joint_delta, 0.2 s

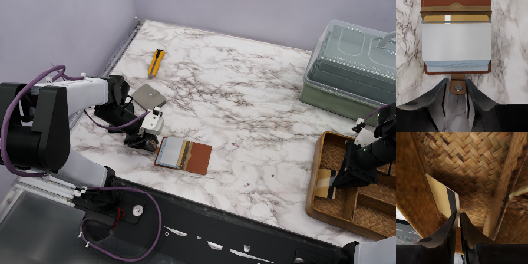R joints -4 92 56 -55 -13 -1, 229 -283 47, 1 23 -97, -6 -97 -23, 5. L joints 11 80 38 -56 48 101, 190 244 39, 5 -74 -67, -100 -7 0, 20. Camera -119 0 714, 49 16 -85, 30 -95 -1

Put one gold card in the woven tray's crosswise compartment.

R505495480508514510495 L500500500500500500492
